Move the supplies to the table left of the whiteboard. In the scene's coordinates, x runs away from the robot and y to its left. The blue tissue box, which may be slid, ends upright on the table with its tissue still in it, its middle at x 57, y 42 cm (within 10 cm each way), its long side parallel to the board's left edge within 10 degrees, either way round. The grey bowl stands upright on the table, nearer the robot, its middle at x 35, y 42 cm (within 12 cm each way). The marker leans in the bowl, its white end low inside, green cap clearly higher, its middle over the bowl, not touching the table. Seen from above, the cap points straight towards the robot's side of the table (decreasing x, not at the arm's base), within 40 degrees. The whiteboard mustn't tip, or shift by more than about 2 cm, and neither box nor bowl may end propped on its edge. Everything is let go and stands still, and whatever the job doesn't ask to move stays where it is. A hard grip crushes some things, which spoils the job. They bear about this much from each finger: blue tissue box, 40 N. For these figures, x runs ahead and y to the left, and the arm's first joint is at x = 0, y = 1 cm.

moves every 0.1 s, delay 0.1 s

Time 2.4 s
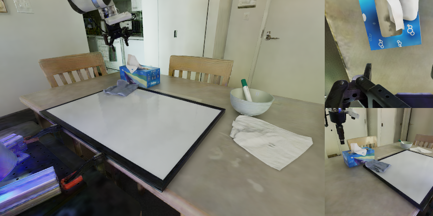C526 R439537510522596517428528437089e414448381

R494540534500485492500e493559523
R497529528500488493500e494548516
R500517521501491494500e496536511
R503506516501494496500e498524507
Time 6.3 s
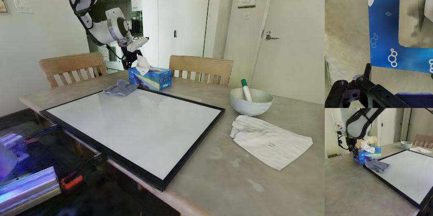C526 R462560506528594521441534426089e421456383

R480421486498504505500
R486421477498505507500
R493424468498507508500
R506449458498508509500
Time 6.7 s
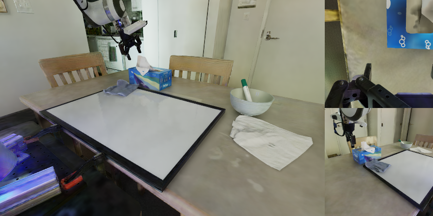C526 R461537505527594519438533428089e421446379

R516472451498508510500
R521490448498507510500
R514500457499505509500
R512503458499505508500
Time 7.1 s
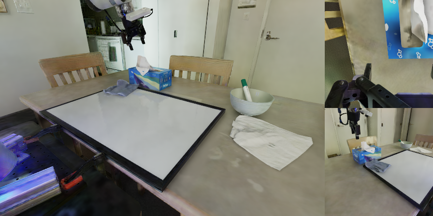C526 R470529495524596515431528433089e423437373

R511502459500505508500
R514500458501505509500
R510498464502504508500
R513500463502505507500
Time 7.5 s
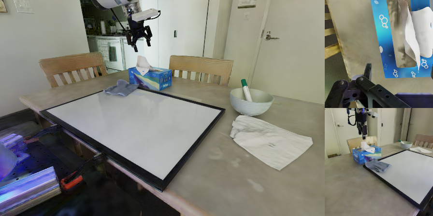C526 R478531486521597512427523436089e426434369

R513502462502505507500
R515505459502506508500
R510504466502504507500
R511507465502505507500
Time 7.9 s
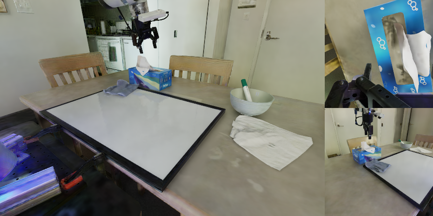C526 R486533477518598510423520440089e429431366

R511510464502505507500
R513513461502506508500
R509510468503505507500
R510513468503505506500
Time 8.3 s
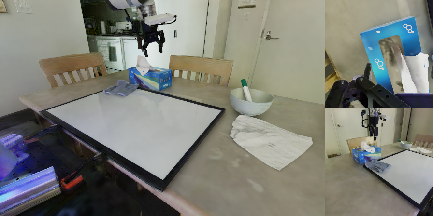C526 R493537468514599508419516444089e432430363

R509515468503505506500
R508517468503506506500
R507515470503505506500
R505513474503505505500
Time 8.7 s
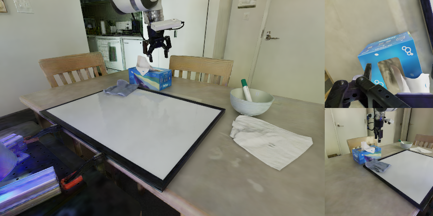C526 R499543459510599507415512448089e435430361

R502511479503504505500
R500509484503503504500
R498507487503503504500
R498506489503503503500
